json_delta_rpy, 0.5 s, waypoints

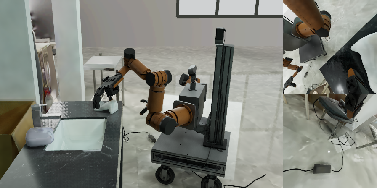R 661 -517 -498, 72 15 -68, -15 99 5, 150, tips -94 -46 167, -184 -207 115, -161 -231 111, -37 -91 42, -19 -109 35. L 498 595 55, -15 -17 -97, -37 92 -10, 151, tips -95 46 167, -183 208 115, -160 232 110, -37 91 42, -19 109 35. Base. Camera -328 2229 774, 32 -88 -34, -94 -34 0

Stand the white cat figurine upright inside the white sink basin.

{"right": {"position": {"x": 0.1, "y": 0.2, "z": 0.1}, "thumb": {"thumb_x": 0.0, "thumb_y": 0.1, "thumb_z": 0.0}, "index": {"index_x": 0.7, "index_y": 0.5, "index_z": 0.8}, "middle": {"middle_x": 0.6, "middle_y": 0.5, "middle_z": 0.8}, "ring": {"ring_x": -0.2, "ring_y": -0.1, "ring_z": -0.3}, "little": {"little_x": -0.3, "little_y": -0.1, "little_z": -0.6}}, "left": {"position": {"x": -0.3, "y": -0.5, "z": -21.6}, "rotation": {"roll": -0.1, "pitch": 0.5, "yaw": -0.2}, "grip": 0.91, "thumb": {"thumb_x": -0.2, "thumb_y": 4.8, "thumb_z": -2.2}, "index": {"index_x": 12.0, "index_y": -9.6, "index_z": 12.8}, "middle": {"middle_x": 12.0, "middle_y": -10.1, "middle_z": 13.5}, "ring": {"ring_x": -0.2, "ring_y": 0.1, "ring_z": -0.4}, "little": {"little_x": -0.2, "little_y": 0.1, "little_z": -0.3}}, "base": {"forward": -0.1, "left": 0.0, "turn_left": 0.0}}
